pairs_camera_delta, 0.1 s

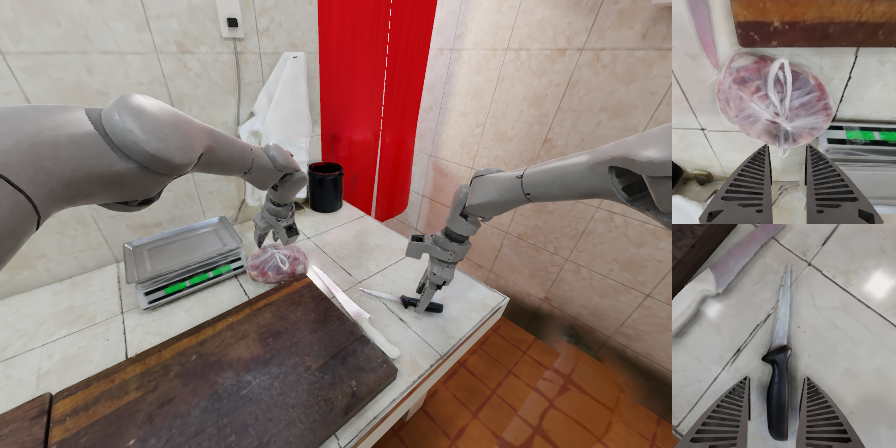R 245 220 791, -17 80 57, 29 -51 81, 67. L -222 55 872, -34 49 80, -78 33 -53, 47. Base. Camera 643, 0 -84 -54

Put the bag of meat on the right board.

R: position x=+0 y=+3 z=+1 rotation rx=+0.1 ry=+0.0 rz=-0.1 grip=+1 | L: position x=+0 y=+2 z=+1 rotation rx=+0.1 ry=-0.1 rz=-0.1 grip=+1 | base forward=+0 left=+0 turn_left=+0.0
